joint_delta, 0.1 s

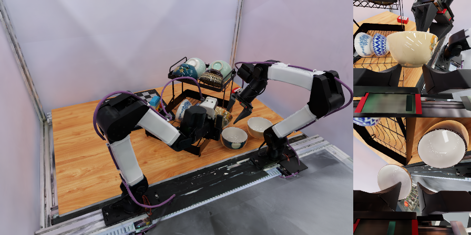R joints 9 57 48 -67 -34 56, 138 -162 168, 10 59 -80, -64 -58 -51, 48. L joints -78 81 30 40 -19 -8, 131 -81 148, 51 -84 -20, -84 -53 8, 60. Camera -548 381 775, 74 -33 -58, -40 -92 0

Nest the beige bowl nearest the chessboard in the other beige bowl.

R509491496493527510500 L498497500490493497487
